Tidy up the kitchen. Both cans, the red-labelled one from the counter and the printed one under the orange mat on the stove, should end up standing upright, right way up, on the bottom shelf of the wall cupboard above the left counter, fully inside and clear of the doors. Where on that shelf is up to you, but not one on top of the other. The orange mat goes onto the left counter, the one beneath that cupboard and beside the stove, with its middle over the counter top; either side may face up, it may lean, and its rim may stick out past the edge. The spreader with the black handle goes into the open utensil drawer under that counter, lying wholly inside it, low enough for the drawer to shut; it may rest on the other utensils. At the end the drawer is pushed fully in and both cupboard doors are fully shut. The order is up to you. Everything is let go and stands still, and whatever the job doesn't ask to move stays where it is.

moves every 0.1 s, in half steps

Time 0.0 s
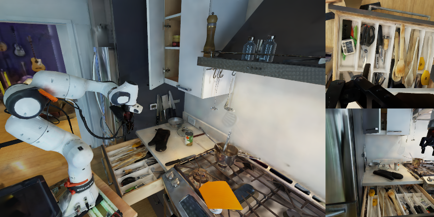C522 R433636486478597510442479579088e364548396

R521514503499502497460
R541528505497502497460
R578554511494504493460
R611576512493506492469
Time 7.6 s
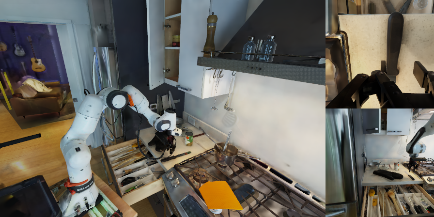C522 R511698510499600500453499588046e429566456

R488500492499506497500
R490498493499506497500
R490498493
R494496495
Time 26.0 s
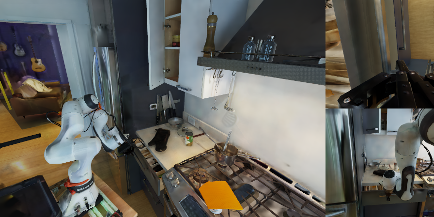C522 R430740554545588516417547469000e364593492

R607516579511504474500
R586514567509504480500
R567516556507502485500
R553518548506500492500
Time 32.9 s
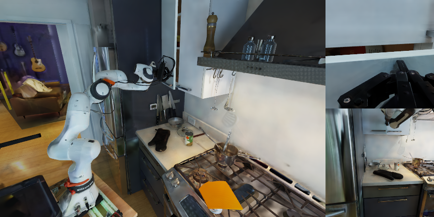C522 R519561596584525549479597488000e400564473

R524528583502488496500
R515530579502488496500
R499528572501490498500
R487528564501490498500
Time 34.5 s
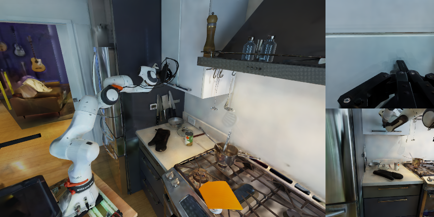C522 R524565608582523553481597487000e410575480

R496502498
R496502498
R496502498
R496502498
R496502498
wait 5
R502500501
R505500504
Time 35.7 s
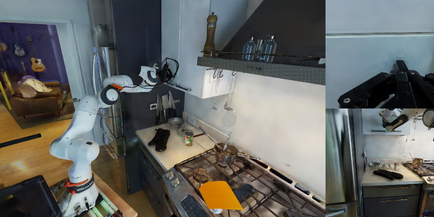C522 R523565607581523553481597487000e410575480

R508500506
R513500506
R515498507
R516494507
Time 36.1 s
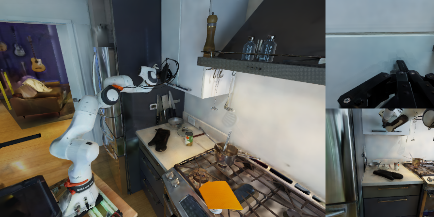C522 R524566608581524554480597487000e410575480

R516492509
R517492510
R519494511
R521494512
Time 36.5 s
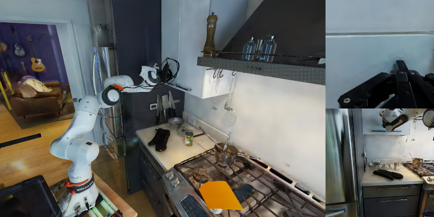C522 R524566608580524555480597487000e411575479

R523496512
R525498513
R527500514
R527502514501506498500
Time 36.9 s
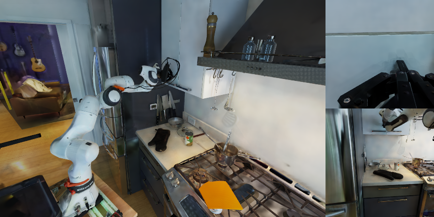C522 R524565609580524555480597487000e412576479

R500500500500500500500
R500500500
hold
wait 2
R485506485
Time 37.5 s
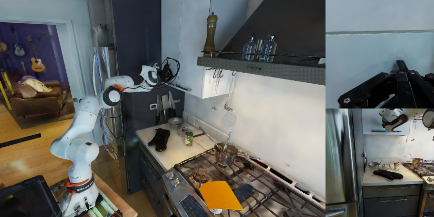C522 R524565609580524555480597487000e412576479

R470508469
R452514446
R439520425501506503500
R451536408501518503500
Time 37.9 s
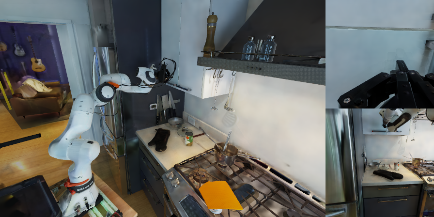C522 R518566604581522555484598485000e403569477

R464552399502528501500
R489566403503540497500
R506570413505546494500
R522556431505546489540
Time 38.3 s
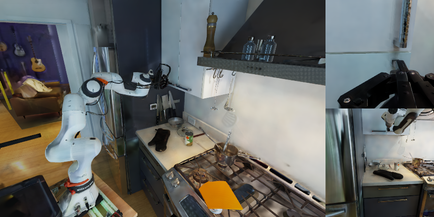C522 R516578588589524540480597486002e389565475

R534536449505544485540
R540510474504536482540
R546492490504528482540
R551474508506518483532
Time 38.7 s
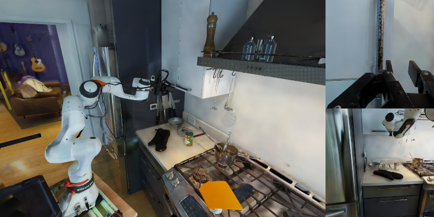C522 R522588580594523525480597488036e385569480

R556462521507512485523
R562456532508508486513
R562458538508506488500
R553460543505504489500
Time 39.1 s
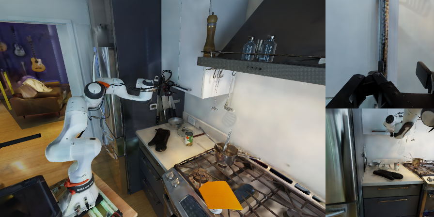C522 R531587580595520522481598490054e390573483

R544464544503504488500
R528466541502502490500
R521474536502502490500
R509474533501502492500
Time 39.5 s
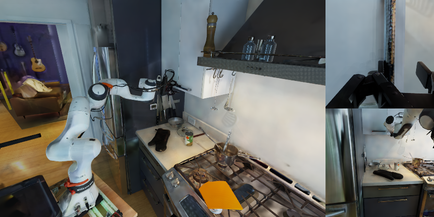C522 R535587581596519521482598491054e395575484

R502472534501502492500
R498472534501502492460
R500472530501502492460
R498472530501500492460
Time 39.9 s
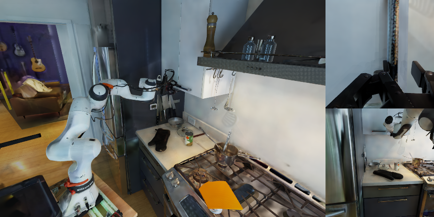C522 R536585582596518520483598491035e395576485

R496480529501498494460
R494490524502498496470
R491498520501498498479
R492502518501496498483
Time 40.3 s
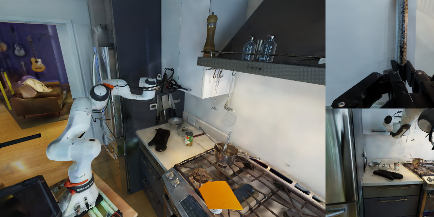C522 R536583583597516519485599491017e396577485

R492502518500496500483
R492502518500496500483
R492502518
R492502518
R492502518
R492502518
R492502518
R492502518
R492502518
R492502518
R492502518
R492502518
R492502518
R492502518
R476502505499496497490
R459502488500498496490
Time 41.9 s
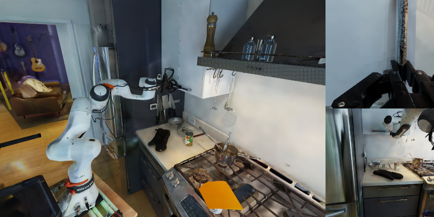C522 R536583583597516518485599491017e395577485

R440502469499500493490
R420502449497500492490
R412502432499500493490
R409502424500500496490
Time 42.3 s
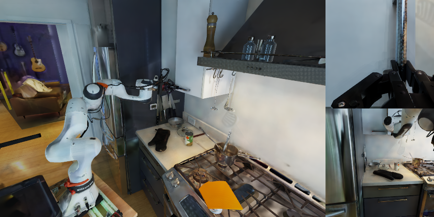C522 R529583576598511515490599488017e385575485

R412502417502500496490
R417502412502500496490
R425502407502500496490
R431502405504500495490
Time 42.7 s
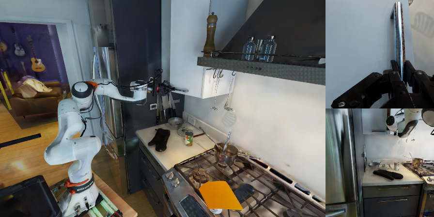C522 R521582564599508511493599486017e372573482

R439502407504500495490
R445502407506500496490
R454502422505498498490
R460502438507498499490
